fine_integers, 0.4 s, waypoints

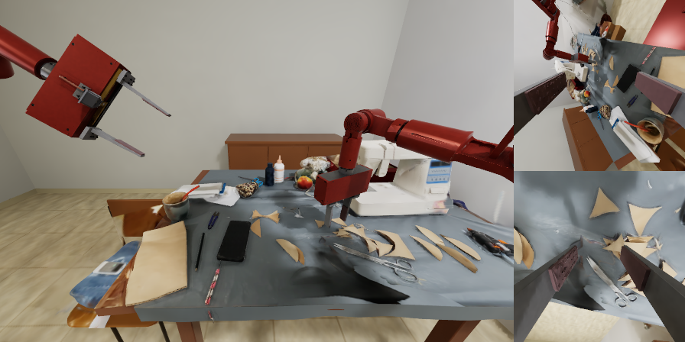R 556 -244 70, 6 -4 -100, 40 -92 6, 57. L 462 227 361, 6 -80 -60, -33 55 -77, 94. Base. Camera 99 0 426, 92 1 -38, 2 -100 0
55591,-24375,6972,30276,6297,737,5695,46211,22744,36050,4913,-26787,13636,9398,0,0,0

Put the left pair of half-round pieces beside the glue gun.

50449,-10538,4849,30246,8437,-31,5778,46208,22759,36044,4917,-26801,13629,9400,0,0,11
